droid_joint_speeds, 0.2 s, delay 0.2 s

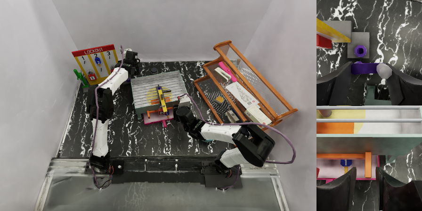R joints 48 80 30 21 32 17, 300 -93 91, 89 20 -41, 22 -98 -1, 34. L joints -16 126 107 -27 -25 -21, 562 205 120, 73 23 -65, 28 -96 -2, 57. Camera -192 2 962, 51 2 -86, 1 -100 -2

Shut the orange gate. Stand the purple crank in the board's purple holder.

[0.06, -0.14, -0.02, -0.15, 0.05, 0.04, 0.60, 0.03, 0.11, 0.08, 0.05, -0.01, 0.02, 0.82]
